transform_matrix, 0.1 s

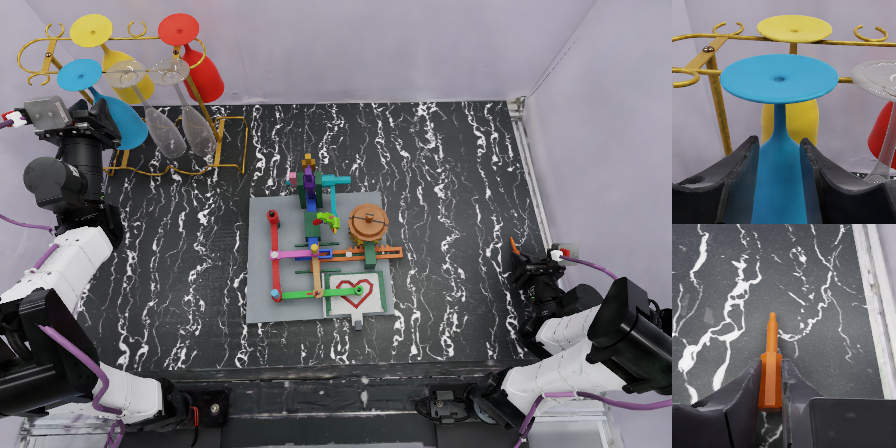R 310 -456 21, 96 1 -27, 0 -100 0, 15. L 529 424 302, 96 12 25, 13 -99 1, 31. Camera 73 -3 839, 37 -2 -93, -2 -100 1
right matrix: 0.265 0.004 0.964 0.310 -0.002 -1.000 0.005 -0.456 0.964 -0.004 -0.265 0.021; gripper: 0.015
left matrix: -0.252 0.125 0.960 0.529 -0.019 -0.992 0.124 0.424 0.968 0.013 0.252 0.302; gripper: 0.031

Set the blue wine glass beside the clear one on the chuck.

right matrix: 0.265 0.004 0.964 0.310 -0.001 -1.000 0.004 -0.456 0.964 -0.002 -0.265 0.021; gripper: 0.000
left matrix: -0.250 0.136 0.959 0.543 -0.037 -0.991 0.131 0.426 0.968 -0.002 0.253 0.304; gripper: 0.030
